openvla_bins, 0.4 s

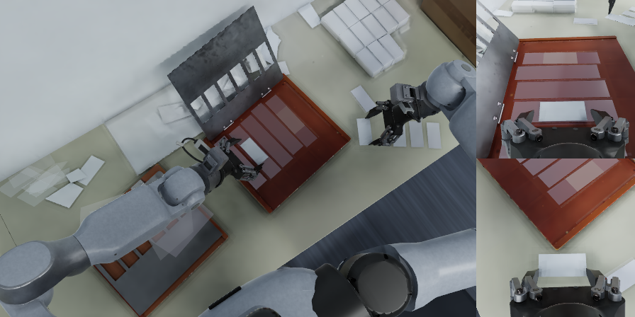R 352 -74 1241, -35 27 90, -4 -96 27, 74. L 36 -18 1248, 55 -29 78, 67 72 -21, 89. Camera 1222, 0 -28 -96

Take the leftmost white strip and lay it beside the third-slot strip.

158 126 141 128 131 139 179 128 128 128 128 128 128 255
